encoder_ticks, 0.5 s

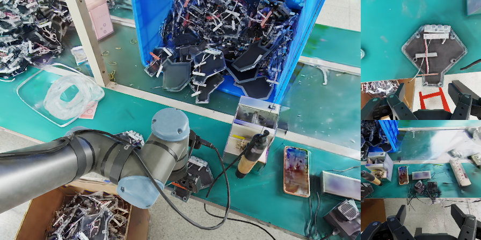R joints -72 -54 -111 -78 83 15, 373 -363 420, 49 0 -87, 1 -100 0, 88. L joints -94 -98 -127 -46 90 1, 429 141 46, 2 -1 -100, -9 -100 1, 87. Camera 157 10 768, 55 22 -80, 36 -93 -1
1224,1437,782,1159,2990,2215,88,980,933,608,1527,3072,2058,87

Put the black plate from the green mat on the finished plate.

1224,1437,782,1159,2990,2215,88,951,906,596,1553,3081,2035,87
